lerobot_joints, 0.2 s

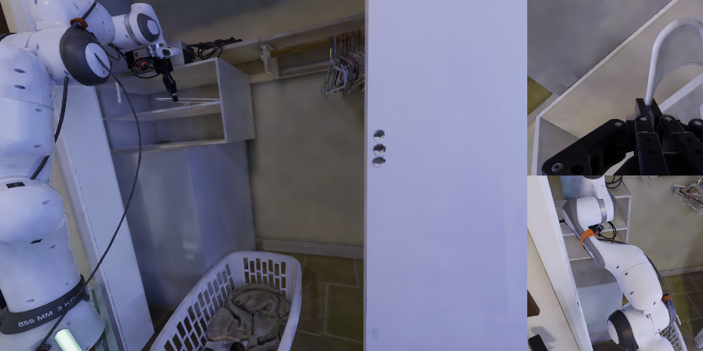R joints 11 11 33 -62 -8 93 54, 520 401 1035, 29 25 -92, 16 94 30, 6. Camera 81 -621 849, 67 71 -21, 71 -70 -10
{"j1.pos": 11.2, "j2.pos": 11.1, "j3.pos": 32.6, "j4.pos": -61.7, "j5.pos": -7.7, "j6.pos": 93.4, "j7.pos": 53.7, "grip.pos": 6}

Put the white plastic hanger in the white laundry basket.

{"j1.pos": 11.4, "j2.pos": 11.7, "j3.pos": 32.9, "j4.pos": -60.6, "j5.pos": -7.8, "j6.pos": 93.0, "j7.pos": 53.6, "grip.pos": 0}
